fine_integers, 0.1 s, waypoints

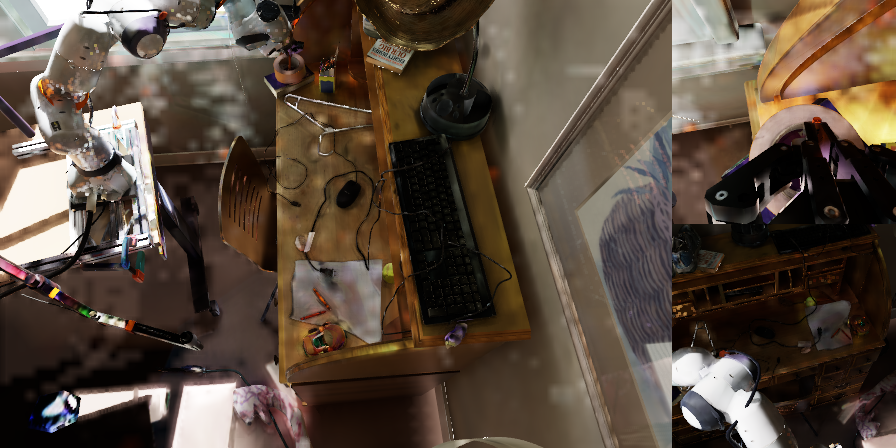R 687 332 112, 18 44 -88, 92 -38 0, 6. Camera 497 -978 1320, 12 43 -90, 96 -28 -1
68740,33234,11210,-23347,-15576,-5819,594

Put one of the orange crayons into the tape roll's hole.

68461,33095,11238,-23301,-15633,-5804,0
